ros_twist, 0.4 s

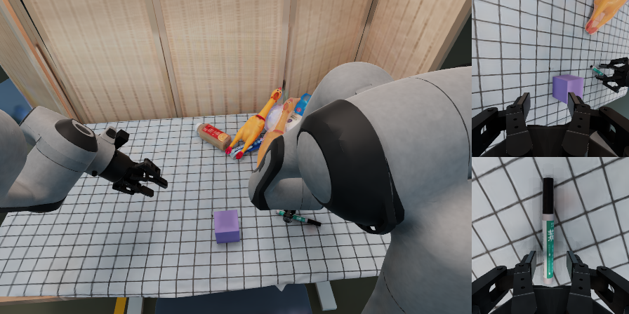R 404 -206 33, 0 1 -100, -90 43 0, 39. L 428 176 190, 0 -59 -81, 1 -81 59, 48. Camera -49 -26 826, 66 -3 -75, -8 -100 -3

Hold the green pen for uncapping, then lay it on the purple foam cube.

right_twist: {linear: {x: 0.000, y: -0.001, z: -0.002}, angular: {x: 0.00, y: 0.00, z: 0.00}}
right_gripper: {position: 0.039}
left_twist: {linear: {x: 0.000, y: 0.000, z: 0.000}, angular: {x: 0.00, y: 0.00, z: 0.00}}
left_gripper: {position: 0.048}
